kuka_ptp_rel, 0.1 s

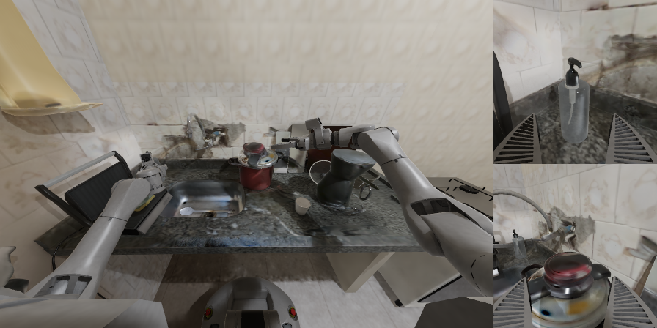R joints -34 -40 -8 -91 27 -44 57, 561 -141 284, 55 77 -31, 81 -59 -2, 119. L joints 63 31 -6 -108 -50 40 49, 536 538 143, 77 53 -34, 57 -82 0, 109. Base. Camera -113 27 548, 87 0 -50, 0 -100 0

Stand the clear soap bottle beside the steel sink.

R: GRIP(119.6)
L: PTP_REL {A1 -0.76, A2 0.02, A3 0.23, A4 1.63, A5 0.61, A6 -0.39, A7 -1.13}
L: GRIP(110.3)
